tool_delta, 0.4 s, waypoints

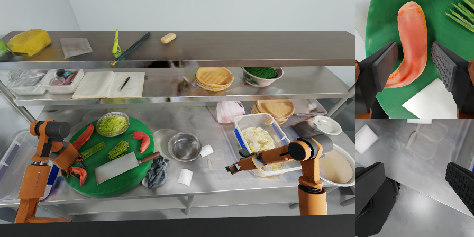R 260 675 337, -19 92 33, 87 0 49, 72. L -443 768 343, 0 100 0, 31 0 95, 43. Base. Camera 853, 2 75 66, 100 -2 0

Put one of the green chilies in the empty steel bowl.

R500500500 L508495449500501502501 B500500500
